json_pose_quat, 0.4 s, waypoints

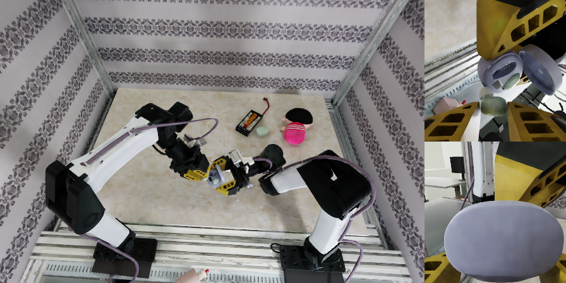R 183 18 197, -40 92 3, 92 40 1, 58. L 176 57 229, -33 -63 -70, 2 -75 66, 20. Camera -122 17 837, 57 2 -82, 5 -100 1
{"right": {"position": [0.183, 0.018, 0.197], "rotation": [0.600, -0.378, -0.584, -0.396], "gripper": 0.058}, "left": {"position": [0.176, 0.057, 0.229], "rotation": [0.353, 0.920, -0.049, -0.162], "gripper": 0.020}}

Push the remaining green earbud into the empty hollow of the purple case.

{"right": {"position": [0.182, 0.019, 0.197], "rotation": [0.600, -0.378, -0.584, -0.397], "gripper": 0.051}, "left": {"position": [0.189, 0.050, 0.241], "rotation": [0.376, 0.915, -0.065, -0.132], "gripper": 0.017}}
